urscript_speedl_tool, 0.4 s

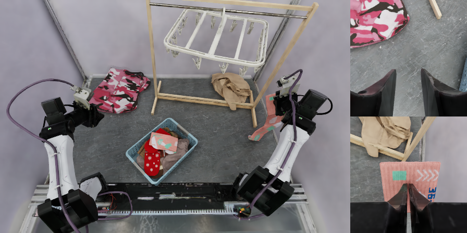R 442 598 504, 0 36 93, 95 -30 12, 2. L -316 654 467, 38 43 82, 91 -1 -42, 32. Camera 891, 2 82 57, 100 -2 0

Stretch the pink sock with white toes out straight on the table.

speedl(in_tool([0.080, -0.099, -0.068, 0.12, 0.02, -0.08]), a=5) # right
rq_move(255) # right
speedl(in_tool([0.000, 0.000, 0.000, 0.00, 0.00, 0.00]), a=5) # left
rq_move(162) # left
